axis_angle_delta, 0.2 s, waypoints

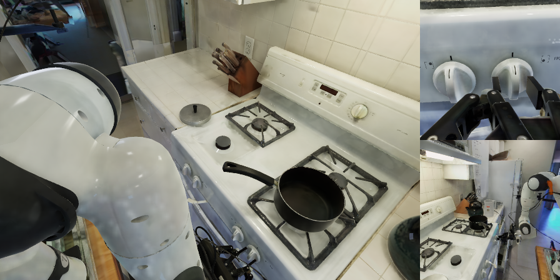R 486 -223 -66, 93 3 -37, 3 -100 -3, 36. Camera 277 -335 634, 39 60 -70, 84 -54 0

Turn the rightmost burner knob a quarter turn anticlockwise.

position: 0.2 -0.1 -0.1; rotation: -0.93 0.06 0.38 1.4
